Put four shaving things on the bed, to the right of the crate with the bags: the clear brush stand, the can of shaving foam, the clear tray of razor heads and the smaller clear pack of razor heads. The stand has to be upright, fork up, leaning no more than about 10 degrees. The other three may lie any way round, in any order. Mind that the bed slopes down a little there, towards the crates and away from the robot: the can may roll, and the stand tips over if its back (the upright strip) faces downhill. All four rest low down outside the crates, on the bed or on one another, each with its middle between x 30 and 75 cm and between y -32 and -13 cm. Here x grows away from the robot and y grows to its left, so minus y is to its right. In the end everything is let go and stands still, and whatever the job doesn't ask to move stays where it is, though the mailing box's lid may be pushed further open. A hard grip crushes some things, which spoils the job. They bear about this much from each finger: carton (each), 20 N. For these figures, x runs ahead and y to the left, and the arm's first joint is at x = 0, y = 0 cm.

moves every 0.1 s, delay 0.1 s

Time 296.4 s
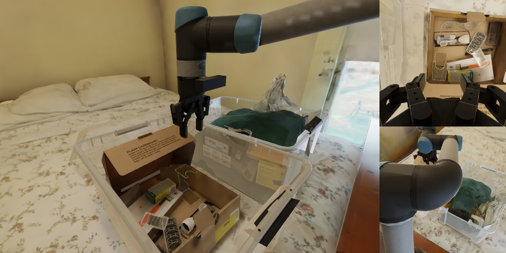C525 R500561373500600499430499429056

R487516491
R487516491
R486516490
R485517490
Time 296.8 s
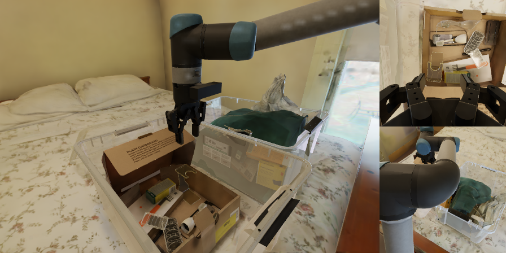C525 R497565370500600499430499429056

R485518489
R484518489
R484518489
R486516491
